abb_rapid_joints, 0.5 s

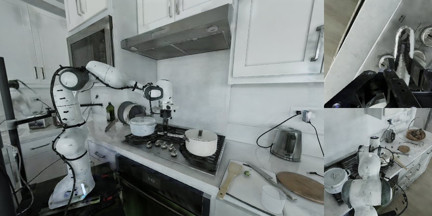R joints -16 -5 -5 -118 -1 113 15, 495 -194 160, -1 0 -100, 59 80 0, 24. Camera 61 -819 459, 54 83 -16, 84 -55 -1
MoveAbsJ [-15.6,-5.1,-5.5,-117.6,-0.9,113.4,14.9], vmax, fine, tool0;
g_MoveTo 24.0;

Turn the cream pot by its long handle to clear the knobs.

MoveAbsJ [-12.7,0.5,-2.1,-111.3,-0.9,112.7,37.7], vmax, fine, tool0;
g_MoveTo 0.0;
